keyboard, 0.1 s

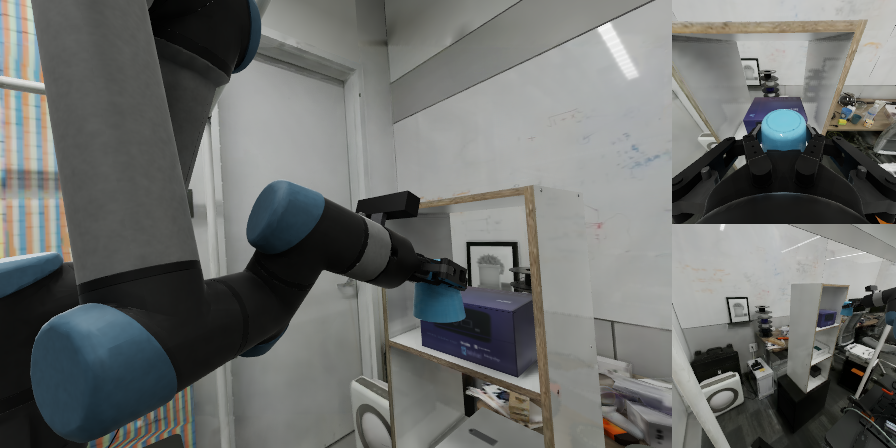R 154 87 435, 74 37 56, 60 0 -80, 63. Camera 254, 0 -3 100, 100 7 0

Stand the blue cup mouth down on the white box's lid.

> a1 f28 w1 x40
